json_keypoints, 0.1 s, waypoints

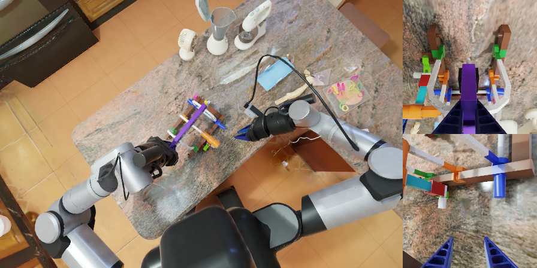R 289 -289 97, 26 67 -70, 44 -72 -53, 34. L 352 -23 179, 15 -30 -94, 90 44 1, 14. Camera 223 -84 960, 15 -7 -99, -43 -90 0
{"right": {"points": [258.4, -369.1, 180.6, 277.1, -269.2, 111.3, 301.2, -308.4, 82.5]}, "left": {"points": [334.0, 13.0, 292.2, 367.6, -16.0, 179.5, 337.2, -30.8, 179.3]}}

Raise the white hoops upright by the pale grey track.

{"right": {"points": [257.9, -369.2, 180.9, 276.5, -269.1, 111.8, 300.5, -308.2, 82.9]}, "left": {"points": [333.9, 11.1, 292.8, 362.1, -21.4, 180.4, 344.1, -30.3, 180.2]}}
